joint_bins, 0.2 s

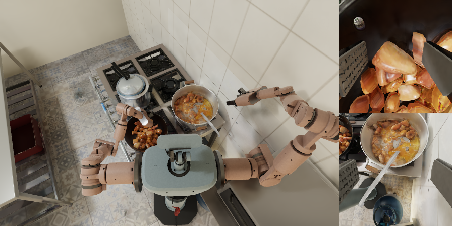R joints 74 82 61 111 47 50 -92, 417 -356 466, 42 38 -83, 55 -83 -10, 82. L joints -118 -81 -73 98 -29 -101 -146, 491 173 109, 27 -29 -92, -85 -52 -9, 62. Camera -199 32 1391, 51 0 -86, -3 -100 -2

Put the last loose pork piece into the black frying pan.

128 128 128 128 128 128 128 255 122 124 126 133 124 120 125 194
